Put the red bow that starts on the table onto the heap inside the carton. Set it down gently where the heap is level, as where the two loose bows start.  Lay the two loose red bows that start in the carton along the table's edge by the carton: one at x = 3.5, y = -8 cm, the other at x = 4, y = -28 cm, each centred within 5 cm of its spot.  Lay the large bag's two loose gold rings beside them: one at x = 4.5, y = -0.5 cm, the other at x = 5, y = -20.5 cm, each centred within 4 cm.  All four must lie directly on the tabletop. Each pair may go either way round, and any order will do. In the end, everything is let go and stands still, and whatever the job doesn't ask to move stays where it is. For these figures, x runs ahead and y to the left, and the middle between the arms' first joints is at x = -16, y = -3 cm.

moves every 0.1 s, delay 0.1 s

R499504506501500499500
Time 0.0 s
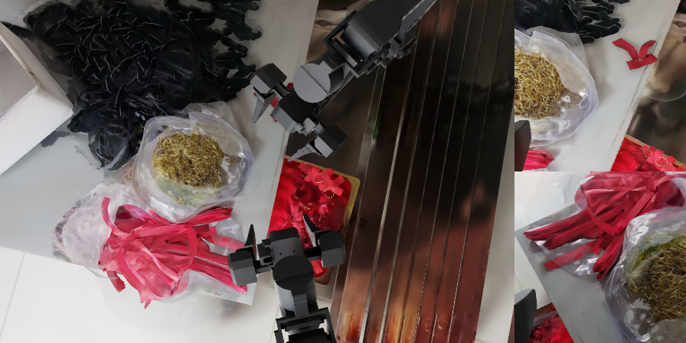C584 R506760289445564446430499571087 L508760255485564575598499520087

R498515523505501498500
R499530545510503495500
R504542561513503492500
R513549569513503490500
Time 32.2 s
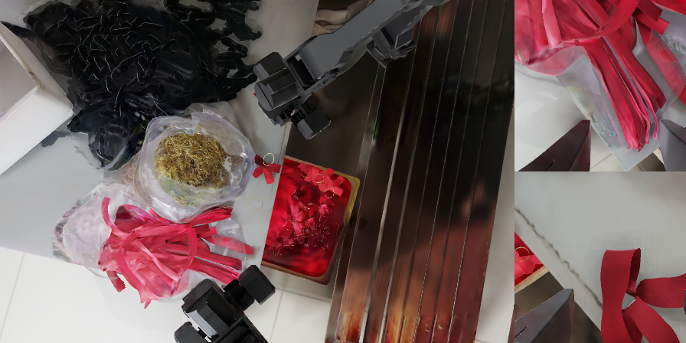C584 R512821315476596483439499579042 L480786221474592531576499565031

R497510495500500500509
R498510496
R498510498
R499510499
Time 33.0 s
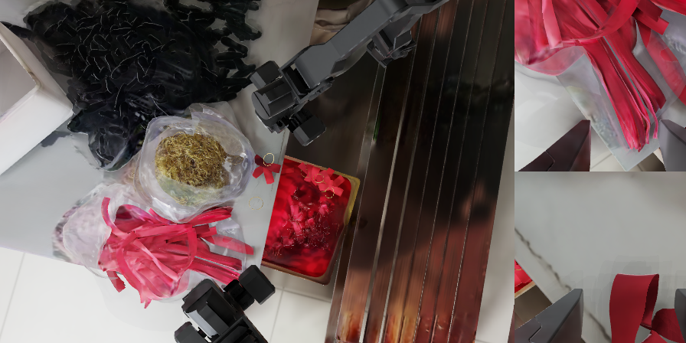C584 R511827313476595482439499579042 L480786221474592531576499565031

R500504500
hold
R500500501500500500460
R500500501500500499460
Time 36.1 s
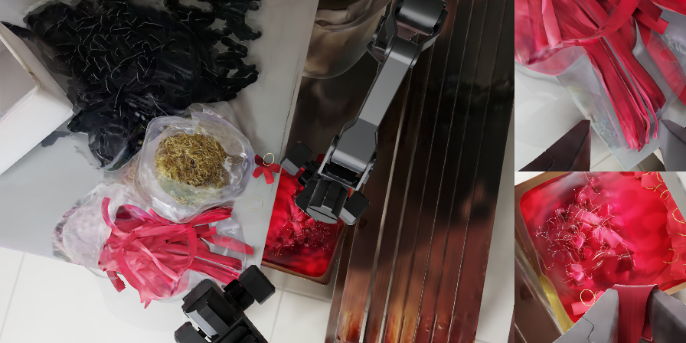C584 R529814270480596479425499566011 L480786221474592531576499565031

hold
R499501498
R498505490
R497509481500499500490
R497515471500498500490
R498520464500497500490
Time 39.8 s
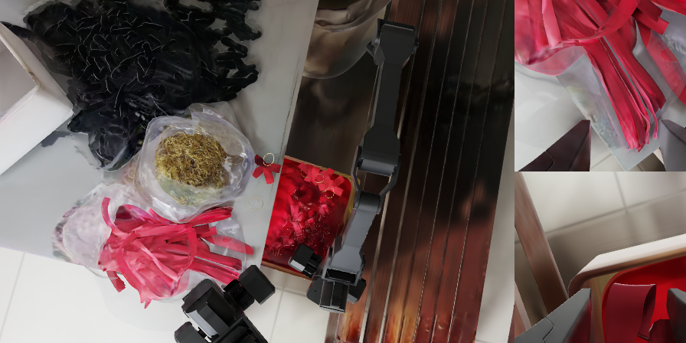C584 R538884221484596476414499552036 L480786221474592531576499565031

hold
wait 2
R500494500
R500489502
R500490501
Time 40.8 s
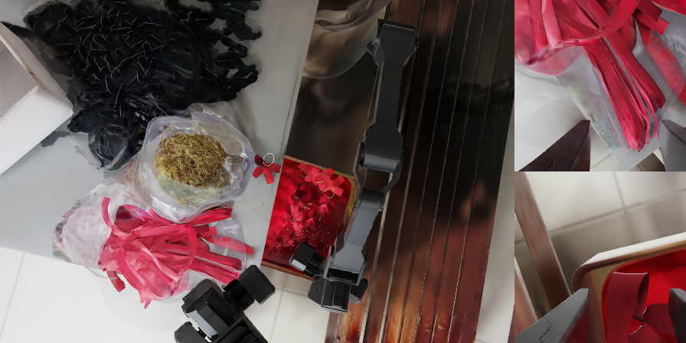C584 R538878222484596476414499552037 L480786221474592531576499565031

R507491504
R505493503
R506494503
R508492503
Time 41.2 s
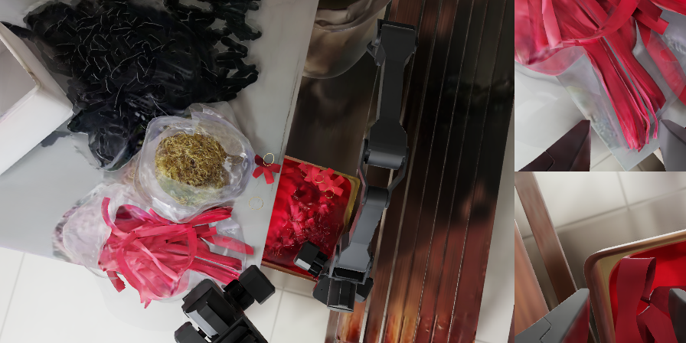C584 R541875223484596476414499551037 L480786221474592531576499565031

R506494503
R502497500
hold
hold
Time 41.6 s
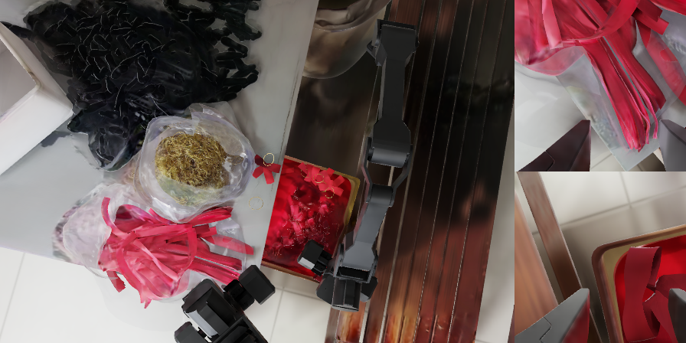C584 R543873223484596476414499552037 L480786221474592531576499565031

hold
hold
R500500501
R501501504500503500500
R502502508501507499500
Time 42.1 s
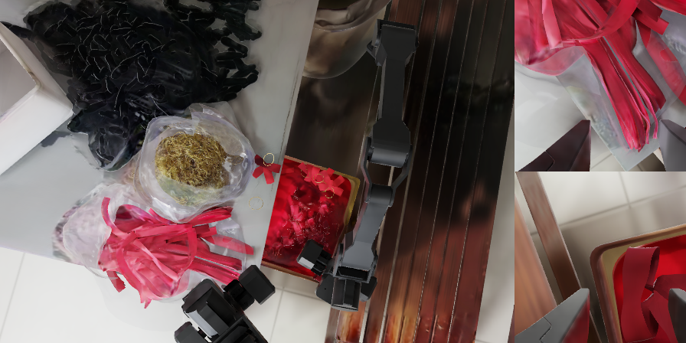C584 R542873224484596476415499552037 L480786221474592531576499565031

R504502511501510498500
R506503515501513497500
R506505518502515497500
R507504520502518497500
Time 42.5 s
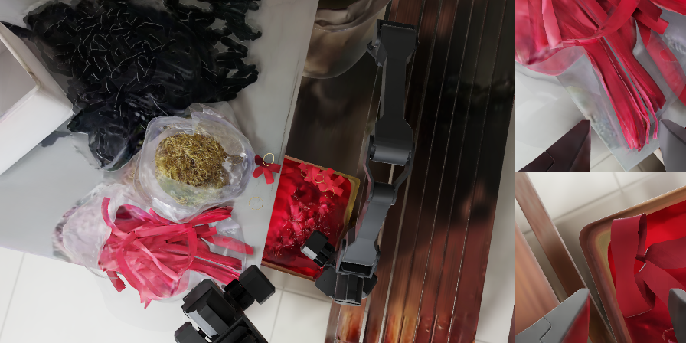C584 R544874228483597480423500564037 L480786221474592531576499565031

R507504523502520497500
R508504526502521497500
R507504528502523498500
R508503529501524499500
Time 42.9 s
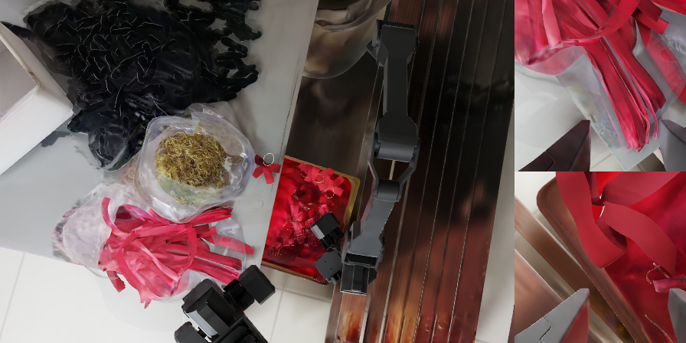C584 R547876238482598488444500583037 L480786221474592531576499565031

R508503530501524499500
R508502531501524499500
R506501532501525500500
R505501532501524501500
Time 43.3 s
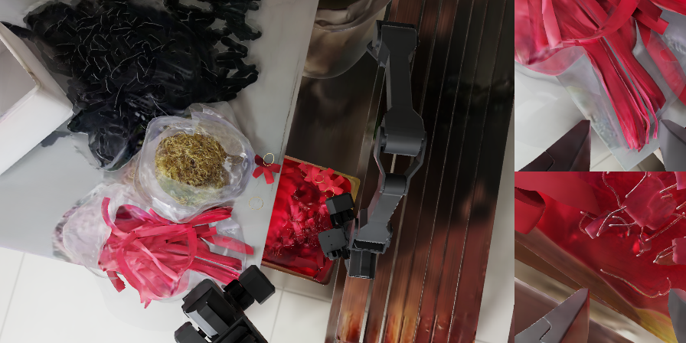C584 R550877250480598496475499597037 L480786221474592531576499565031

R506501531501523502500
R505500529501522502500
R505500528501521502500
R504499526500519502500
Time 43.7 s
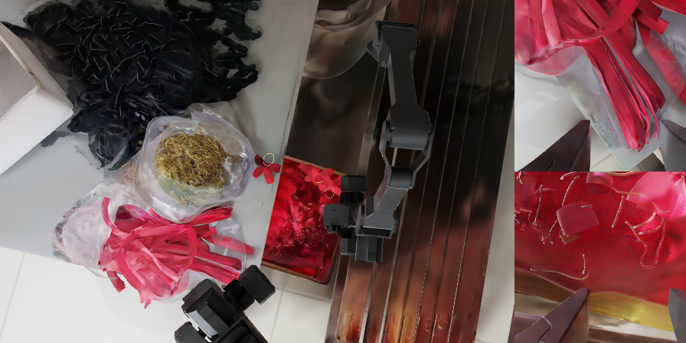C584 R552876262477597504506497600037 L480786221474592531576499565031

R504499524500516502500
R503499520500514502500
R502498516500511502500
R501498512500508502500
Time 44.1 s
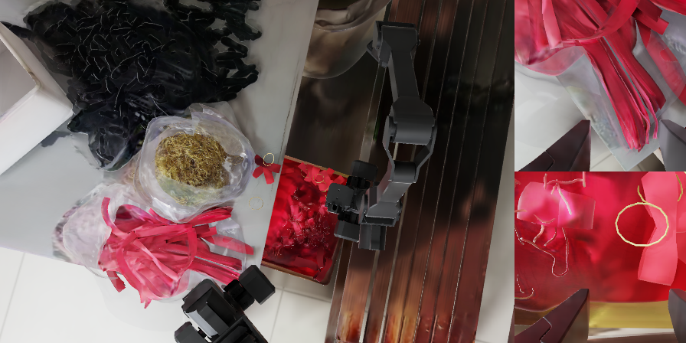C584 R553876271475596510528498596037 L480786221474592531576499565031

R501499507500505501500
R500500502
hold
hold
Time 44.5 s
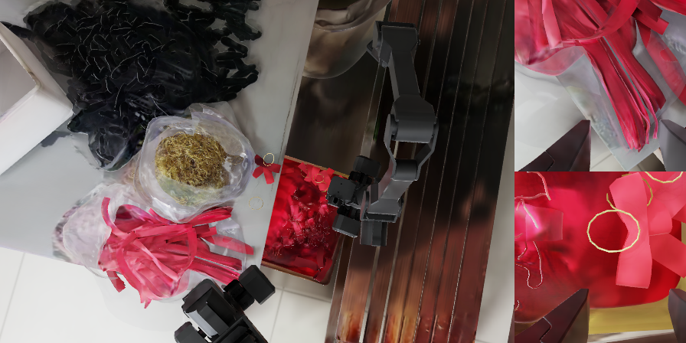C584 R553876273474596511534498594037 L480786221474592531576499565031

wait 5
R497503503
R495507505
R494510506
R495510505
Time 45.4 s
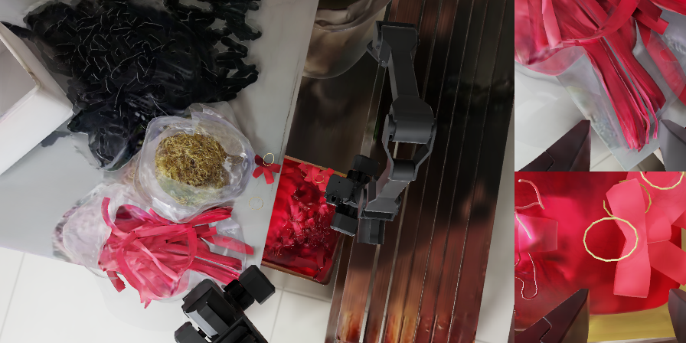C584 R552877274474596511534498594037 L480786221474592531576499565031

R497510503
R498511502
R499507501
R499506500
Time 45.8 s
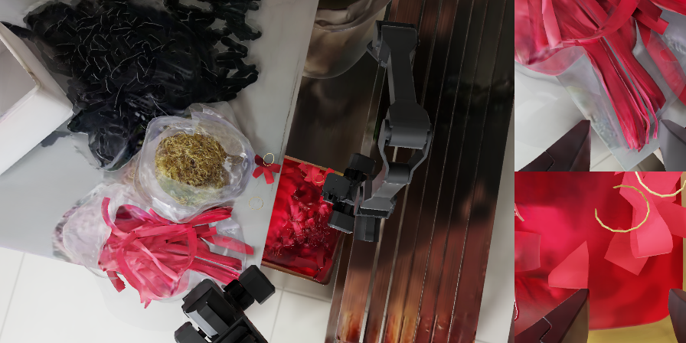C584 R551881275474596511534498594037 L480786221474592531576499565031

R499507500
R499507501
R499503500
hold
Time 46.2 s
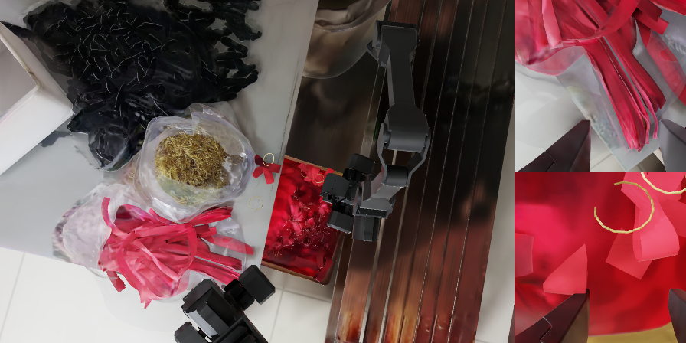C584 R550883275475596511534498594037 L480786221474592531576499565031

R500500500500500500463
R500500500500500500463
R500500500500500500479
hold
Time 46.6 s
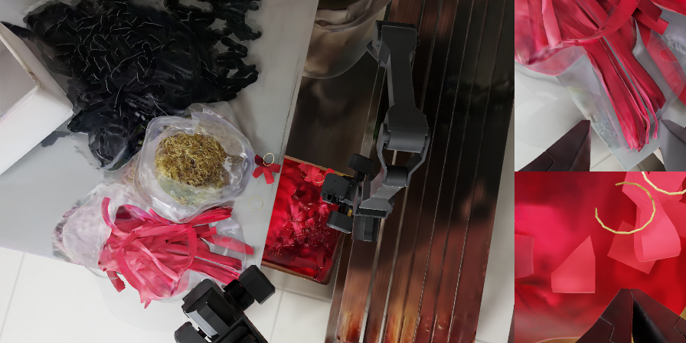C584 R550883275475596511534498594000 L480786221474592531576499565031

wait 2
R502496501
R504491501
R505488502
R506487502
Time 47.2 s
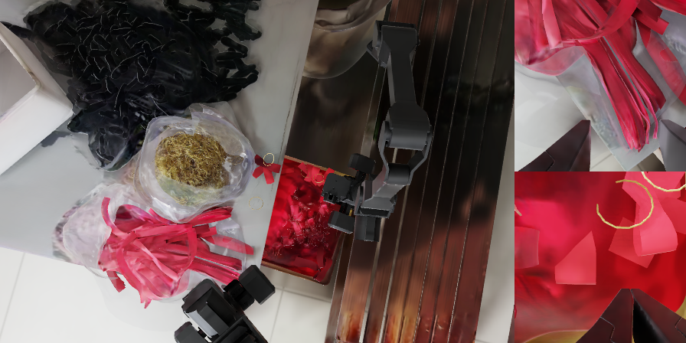C584 R551881275474596510534499594000 L480786221474592531576499565031

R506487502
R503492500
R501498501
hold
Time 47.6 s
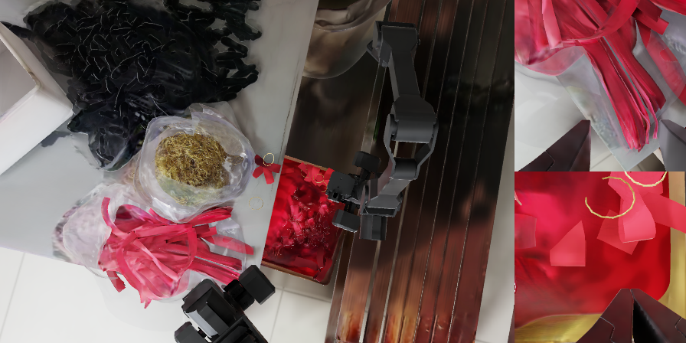C584 R553877276474596511533498594000 L480786221474592531576499565031

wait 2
R497499497500500500536
R494498496500499500536
R493498495500498500528
R494498496500498501507
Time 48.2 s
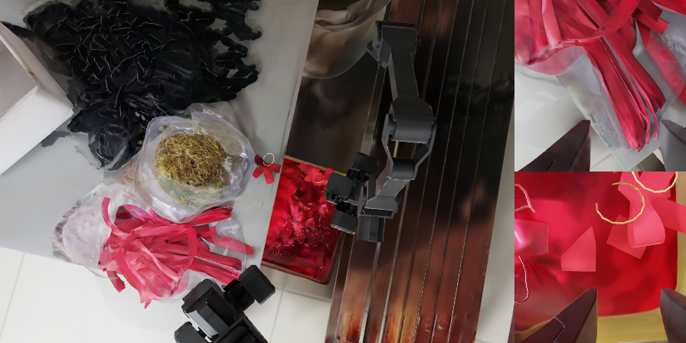C584 R552877275474596510533499594033 L480786221474592531576499565031

R494498495500498501500
R495498496
R495498496500499500500
R497499498
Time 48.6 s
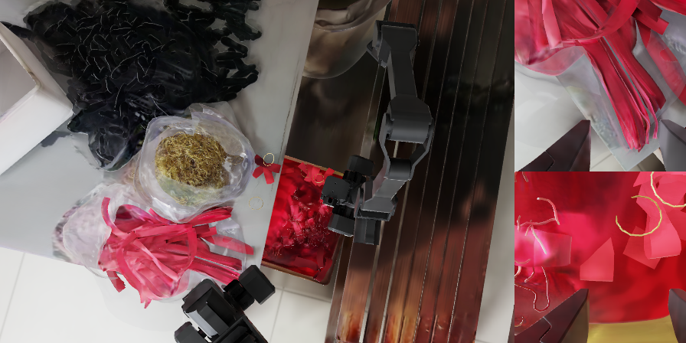C584 R549876273474596510531499595037 L480786221474592531576499565031

R497499498500498500500
R497499498
R496499498
R496499497
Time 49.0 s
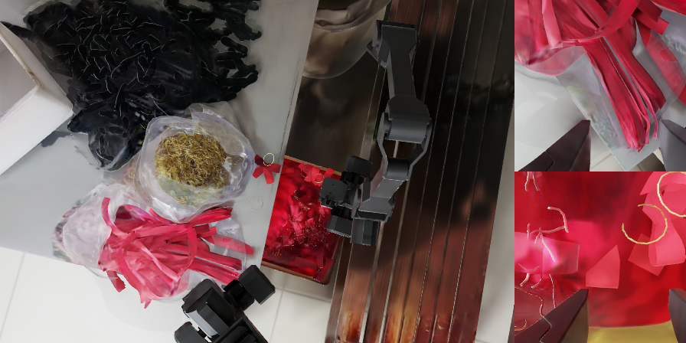C584 R548876273474596510529498596037 L480786221474592531576499565031

R496499498500499500500
R496499497
R496499497500498500500
R497499497
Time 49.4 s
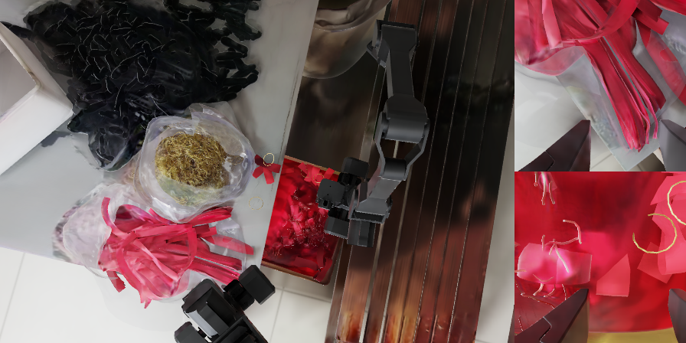C584 R547875272474596510529498596037 L480786221474592531576499565031

R496499498
R497499498
hold
hold
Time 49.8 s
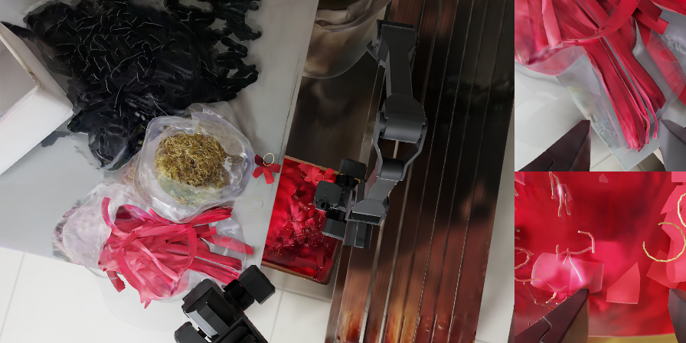C584 R545875271474596509528499596037 L480786221474592531576499565031

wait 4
R502503499
R504505500
R504504499
R502504499
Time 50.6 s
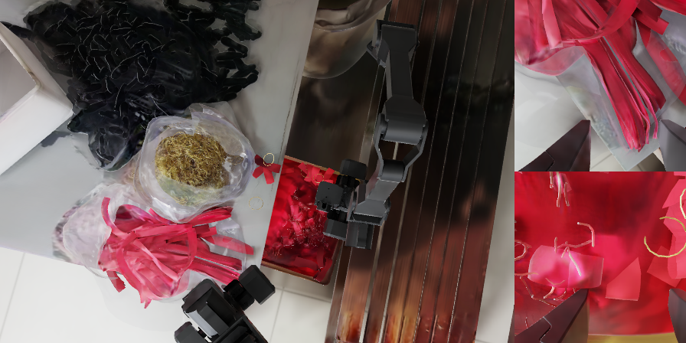C584 R546876271474596509527498596037 L480786221474592531576499565031

R500506499
R500506500
R499505500
R499504500
